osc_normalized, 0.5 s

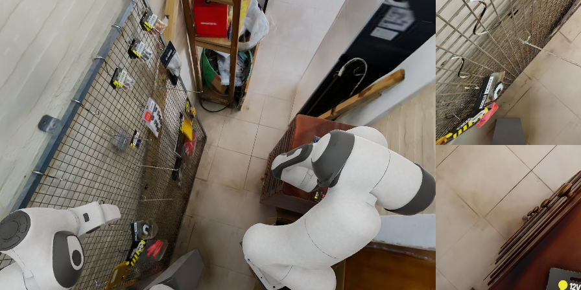R 230 -536 173, 4 0 -100, 5 -100 0, 56. L 321 233 501, -2 0 -100, 1 -100 0, 78. Camera 169 -118 1219, 29 -13 -95, -44 -90 -2

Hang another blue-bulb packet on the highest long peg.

[-0.247, -0.258, -0.528, -0.001, 0.043, -0.174, -0.44, 0.000, 0.000, 0.000, 0.000, 0.000, 0.000, -1.00]
